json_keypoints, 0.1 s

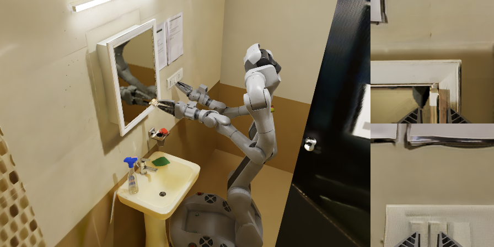R 464 -422 428, 89 -32 33, -34 -94 0, 17. L 513 -49 486, 94 -34 0, 1 1 -100, 24. Camera 142 1563 1474, 11 -82 -56, -99 -14 0
{"right": {"points": [357.5, -383.4, 388.3, 470.2, -404.6, 428.3, 457.6, -439.6, 428.1]}, "left": {"points": [400.2, -8.0, 485.7, 513.3, -48.3, 463.7, 513.0, -48.8, 508.1]}}

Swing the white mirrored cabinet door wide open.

{"right": {"points": [368.3, -387.9, 395.1, 479.9, -407.0, 439.1, 467.2, -443.1, 439.1]}, "left": {"points": [409.6, -11.5, 485.6, 522.3, -52.9, 466.5, 522.1, -53.0, 505.2]}}
